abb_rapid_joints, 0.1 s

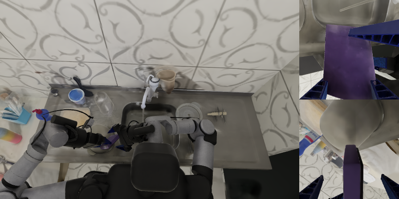R joints -85 -33 49 -123 -77 63 60, 233 189 227, 5 73 -68, -69 -47 -55, 90. L joints 59 90 89 -133 142 77 51, 199 215 252, 10 -56 -82, 11 -81 57, 59. Camera 0 1 1128, 48 0 -88, 4 -100 2
T_ROB_R: MoveAbsJ [-84.9,-33.3,48.8,-122.5,-77.1,63.1,60.2], vmax, fine, tool0;
T_ROB_R: g_MoveTo 90.0;
T_ROB_L: MoveAbsJ [58.8,89.9,88.5,-133.1,142.2,77.4,50.8], vmax, fine, tool0;
T_ROB_L: g_MoveTo 58.8;

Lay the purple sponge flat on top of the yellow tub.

T_ROB_R: MoveAbsJ [-85.0,-34.1,48.1,-123.2,-78.0,63.4,60.1], vmax, fine, tool0;
T_ROB_R: g_MoveTo 89.9;
T_ROB_L: MoveAbsJ [58.8,89.2,88.6,-132.7,142.3,78.1,51.0], vmax, fine, tool0;
T_ROB_L: g_MoveTo 53.9;
